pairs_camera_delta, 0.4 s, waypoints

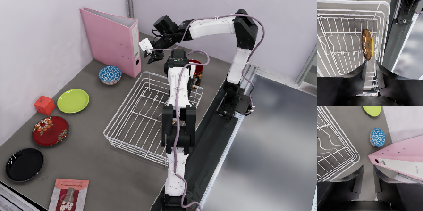R -56 -217 1274, -77 49 41, -49 -86 12, 32. L 93 -23 1117, 22 30 93, 92 24 -30, 31. Camera 1031, 0 -63 -78

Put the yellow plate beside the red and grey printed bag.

R: position x=+17 y=-16 z=-8 rotation rx=-1.5 ry=+1.9 rz=+4.6 grip=-1 | L: position x=+6 y=+3 z=+6 rotation rx=-0.6 ry=+2.1 rz=+0.3 grip=+1
